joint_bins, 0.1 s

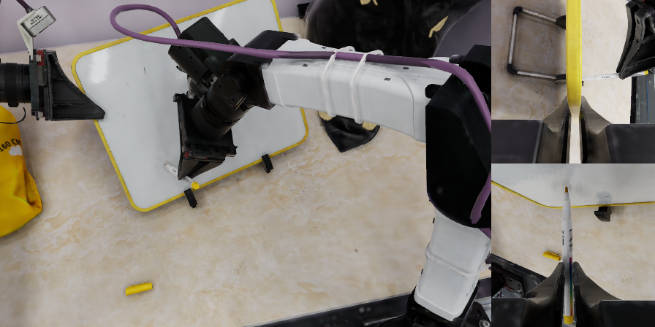R joints 39 102 82 -41 -11 42, 289 2 134, 23 45 -86, 5 -89 -45, 9. L joints -3 117 95 -49 73 32, 401 123 176, 4 -96 -28, -78 -21 60, 6. Camera -113 -7 717, 56 -12 -82, -20 -98 0

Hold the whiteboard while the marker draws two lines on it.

121 126 126 126 124 122 0 127 127 126 130 128 126 0
